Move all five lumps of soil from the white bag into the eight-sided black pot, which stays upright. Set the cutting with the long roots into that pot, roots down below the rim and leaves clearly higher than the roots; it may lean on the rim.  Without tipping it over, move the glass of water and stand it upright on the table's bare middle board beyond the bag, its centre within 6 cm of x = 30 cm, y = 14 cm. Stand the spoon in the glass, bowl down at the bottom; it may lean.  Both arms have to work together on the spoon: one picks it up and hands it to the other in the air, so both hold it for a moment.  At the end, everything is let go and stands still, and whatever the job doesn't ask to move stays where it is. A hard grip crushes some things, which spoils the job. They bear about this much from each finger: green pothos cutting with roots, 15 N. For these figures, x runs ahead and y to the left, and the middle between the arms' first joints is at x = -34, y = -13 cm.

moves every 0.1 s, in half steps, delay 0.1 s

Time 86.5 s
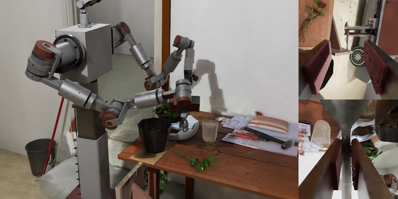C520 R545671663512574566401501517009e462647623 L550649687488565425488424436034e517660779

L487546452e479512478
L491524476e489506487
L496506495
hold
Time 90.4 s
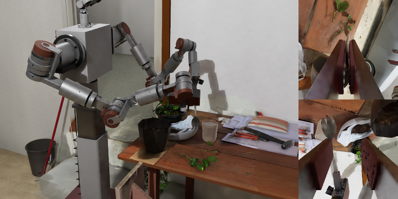C520 R544661657511575566401501517031e465643618 L567661712504579438509438422003e518661790

L566496687525458499498e517482581
L524496577511484500498e506492534
L505498513
hold
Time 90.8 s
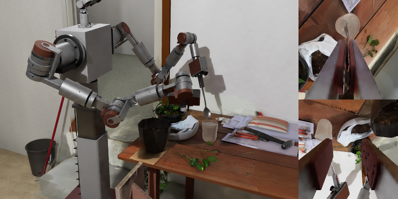C520 R544661657511575566401501517031e465643618 L579662745517588455530452418003e522658805

hold
hold
L501512497
L502524495497500499498
L502528493
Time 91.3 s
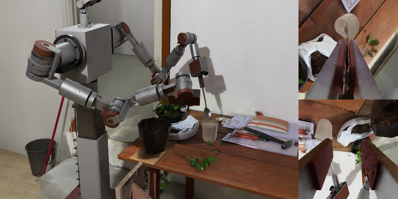C520 R544661657511575566401501517031e465643618 L579663744517587454529451418003e522658805

L501528496
L502528495
L502530495497500499498
L501524496
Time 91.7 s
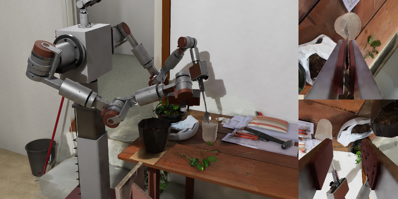C520 R544661657511575566401501517031e465643618 L580668743517587453529450418003e518661806

L501524496
L502526493
L502528493e481516490
L502528493498500501498e481516490
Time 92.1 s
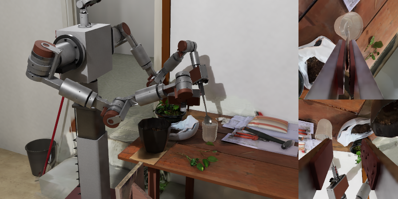C520 R544661657511575566401501517031e465643618 L580674742518586453529449419003e515664806

L502528493
L502528493497500499498
L502524495
L501524496
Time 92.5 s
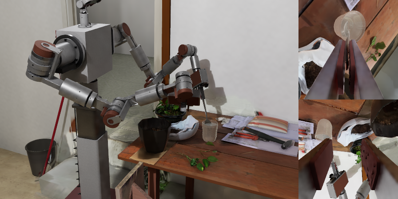C520 R544661657511575566401501517031e465643618 L581679740518586451528448419003e512667805

L502526495
L502528493498500501498
L502528493
L502528493497500499498
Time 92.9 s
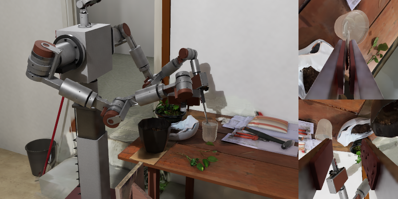C520 R544661657511575566401501517031e465643618 L581685739518585451529447420003e509669806

L502528495
L501524496
L499512498500498500540
L500504500500500500540
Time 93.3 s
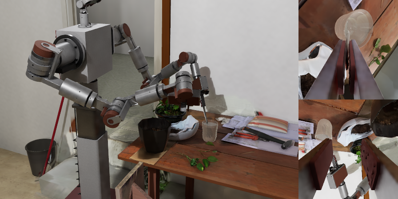C520 R544661657511575566401501517031e465643618 L582690738519584450529447420010e507671806

L500502500500500500524
hold
hold
hold
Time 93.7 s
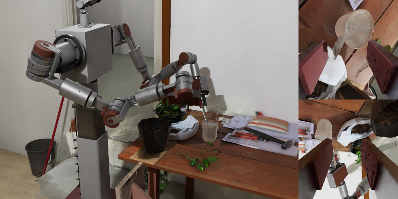C520 R544661657511575566401501517031e465643618 L582690738519585450529447420042e507671806

hold
L494470517
L489440534
L492426531
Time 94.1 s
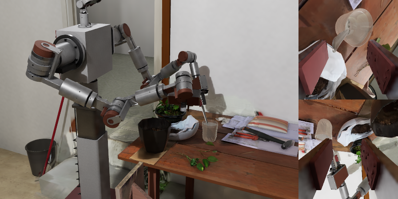C520 R544661657511575566401501517031e465643618 L580687740519584450529446421042e507671806

L493422522
L497454510e517486489
L501486502e502498489
hold
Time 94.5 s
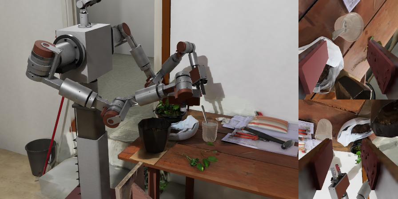C520 R544661657511575566401501517031e465643618 L579674744519584450529446421042e512667807

hold
hold
R503516503497498497500e497504503
R510560516482490492500e493512511
R514616527465480485500e487522522
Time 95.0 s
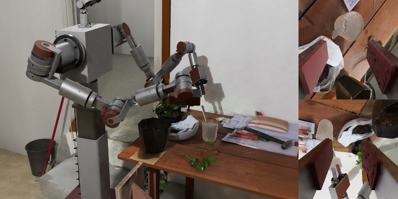C520 R545664657512576563401503515031e465644619 L579674743519584450529446421042e512667806

R513660529452468479500e481530530
R507682525442458476500e476536534
R503684514437450474500e473536536
R499670503440444475500e472534534
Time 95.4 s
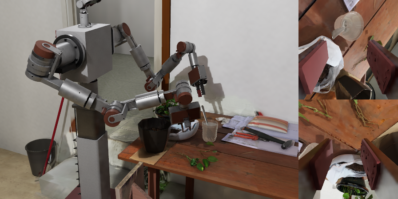C520 R548697662514593534403520484031e461650624 L579674743519584450529446421042e512667806

R499642496446446479500e474530529
R498604494458456483500e480522522
R499558496475472490500e486516514
R499522498490490497500e496506506
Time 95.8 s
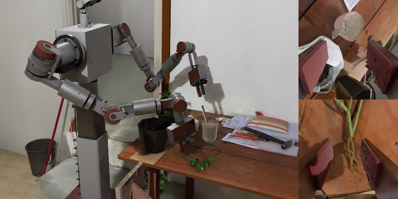C520 R548724662520598506419520445031e456655630 L579674743519584450529446421042e512667806

R499504498
hold
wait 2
R504508501500498500500
R508518499500496500500
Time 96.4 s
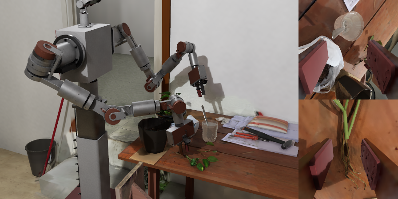C520 R548726661520598504421519442031e455656630 L579674743519584450529446421042e512667806

R506520500
R505520502
R505522502
R505520502
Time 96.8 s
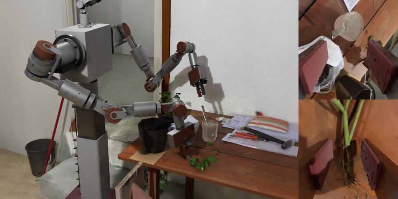C520 R549731661520598505421519441031e456655631 L579674743519584450529446421042e512667806

R503512501500500500478
R502502499500500500478
R502500499500498500492
hold
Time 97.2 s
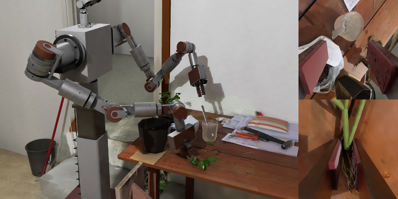C520 R550733661520598505421519441010e457654631 L579674743519584450529446421042e512667806

hold
hold
R508456493496498495500
R515412484492494490500
R515394484485486482500
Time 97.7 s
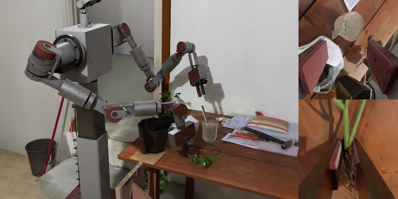C520 R551726661523597504423520439010e457654630 L579674743519584450529446421042e512667806

R512392487479482478500
R508394493477482477500e499506468
R508394493476482475500e504502464
R499400498478482474500
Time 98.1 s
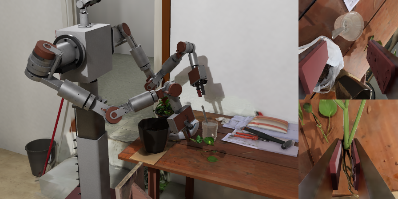C520 R553704659539592493435522427010e456656626 L579674744519584450529446421042e512667806

R489406506478482476500
R477412519477480477500
R467416527476480475500
R454422538478482474500
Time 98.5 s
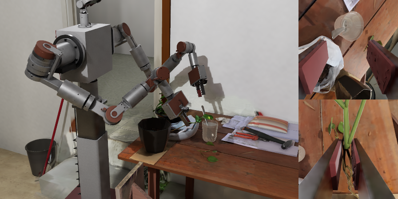C520 R550683662557581485450519416010e456657622 L579674744519584450529446421042e512667806

R446430543478482476500
R442432547478480476500
R441432549478480476500
R464462530486490486500
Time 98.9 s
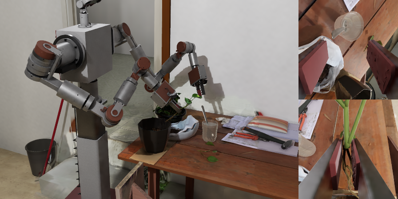C520 R539667670573566482465513407010e454659621 L579674744519584450529446421042e512667806

R491490510497498497500
hold
hold
hold
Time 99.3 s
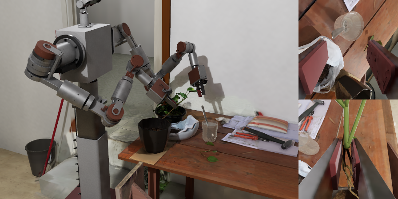C520 R536664673576563482468511406010e453660622 L579674744519584450529446421042e512667806

hold
R495524504e486514503
R479582518500502500500e452546513
R452640539e412576528
R429666556e388584537
R419648559e390570538
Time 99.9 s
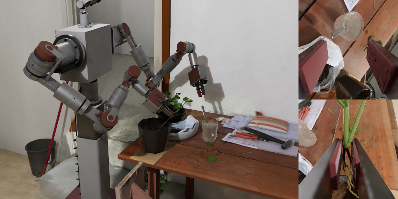C520 R530684679576562481468511406010e442669625 L579674744519584450529446421042e512667806

R438596546498498501500e423544528
R473538520e466518512
R495508504
hold
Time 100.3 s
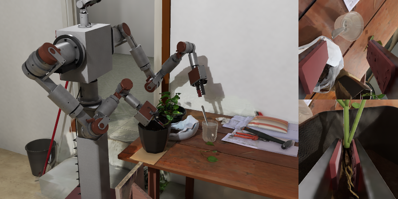C520 R520701686576563481468510406010e428678630 L579674744519584450529446421042e512667806

hold
hold
R500500500500500500521
R500500500500500500521
R500500500500500500508
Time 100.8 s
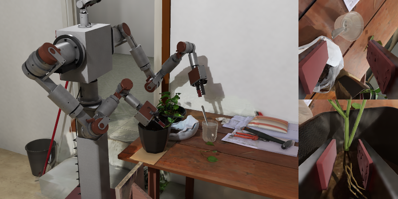C520 R520701686576563481468510406027e428678630 L579674744519584450529446421042e512667806

hold
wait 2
R474476505
R451450512
R457440492e474510516
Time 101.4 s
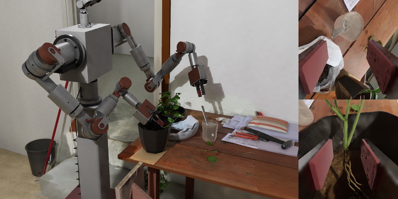C520 R517697686576562481468510406030e428678631 L579674744519584450529446421042e512667806

R468436471e476510504
R476438458
R481438454
R490466472
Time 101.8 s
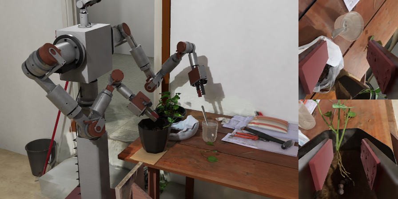C520 R510684680576563481468510406030e425679632 L579674744519584450529446421042e512667806

R499492492
hold
hold
hold
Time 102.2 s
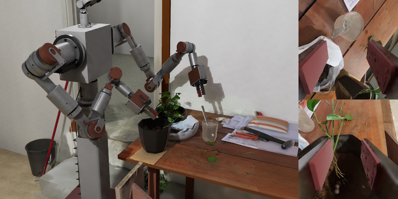C520 R509681678576563481468511406030e426679630 L579674744519584450529446421042e512667806

hold
hold
hold
hold
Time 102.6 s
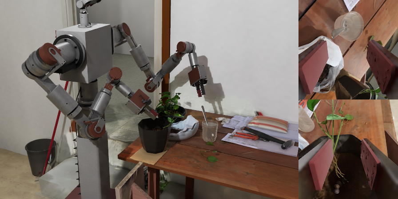C520 R509681678576563481468511406030e426679630 L579674744519584450529446421042e512667806

hold
hold
hold
hold
